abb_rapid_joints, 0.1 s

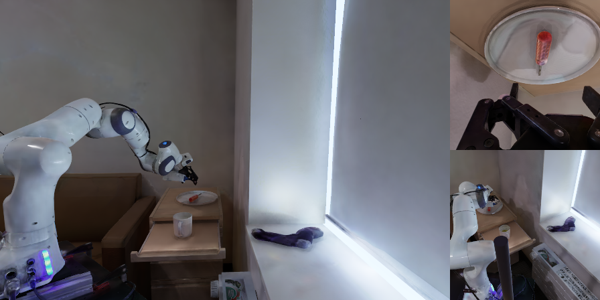R joints 24 60 -8 -77 20 178 -12, 844 232 147, 63 15 -76, -23 97 1, 89. Camera -197 -842 527, 79 61 -12, 61 -79 0
MoveAbsJ [23.5,60.0,-8.1,-76.9,20.0,177.5,-11.6], vmax, fine, tool0;
g_MoveTo 89.4;

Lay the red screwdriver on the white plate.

MoveAbsJ [23.5,58.4,-7.8,-80.3,20.0,178.7,-11.9], vmax, fine, tool0;
